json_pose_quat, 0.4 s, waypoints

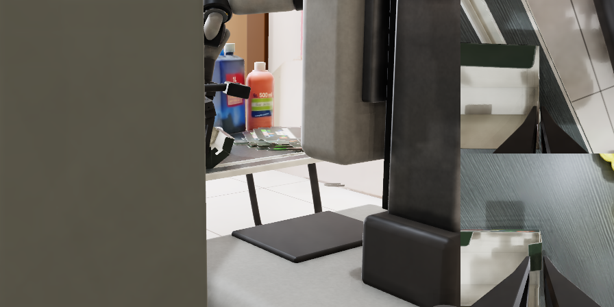R 519 -49 67, 5 18 -98, 92 -39 -3, 12. L 374 13 38, -9 -22 -97, -92 38 -1, 3. Camera -611 626 247, 81 -56 -18, -57 -82 0
{"right": {"position": [0.519, -0.049, 0.067], "rotation": [0.063, -0.830, -0.550, -0.071], "gripper": 0.012}, "left": {"position": [0.374, 0.013, 0.038], "rotation": [0.098, 0.552, -0.825, 0.069], "gripper": 0.003}}

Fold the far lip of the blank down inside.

{"right": {"position": [0.522, -0.052, 0.067], "rotation": [0.057, -0.831, -0.549, -0.074], "gripper": 0.014}, "left": {"position": [0.374, 0.012, 0.038], "gripper": 0.000}}
